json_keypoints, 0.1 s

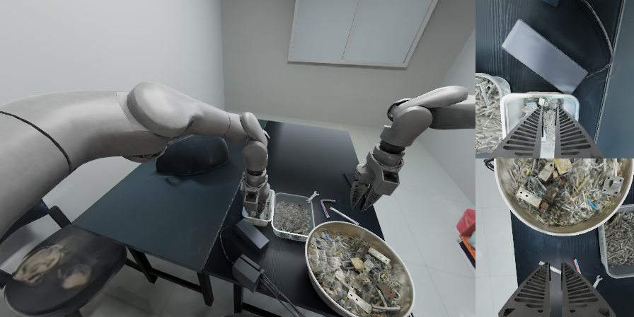R 499 -401 137, 0 0 -100, 35 94 1, 21. L 541 -43 42, 8 -4 -100, 22 98 -2, 22. Base. Camera 52 23 669, 81 0 -59, 0 -100 0
{"right": {"points": [498.1, -401.5, 256.9, 491.6, -420.1, 136.8, 505.6, -382.0, 137.0]}, "left": {"points": [531.1, -38.1, 161.0, 545.6, -21.9, 41.1, 536.3, -63.2, 41.9]}, "base": [0.0, 0.0, 0.000]}

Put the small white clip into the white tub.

{"right": {"points": [498.1, -401.6, 257.0, 491.4, -420.6, 136.8, 505.8, -381.5, 137.1]}, "left": {"points": [529.1, -36.7, 168.1, 543.5, -19.6, 48.2, 533.7, -62.1, 48.9]}}
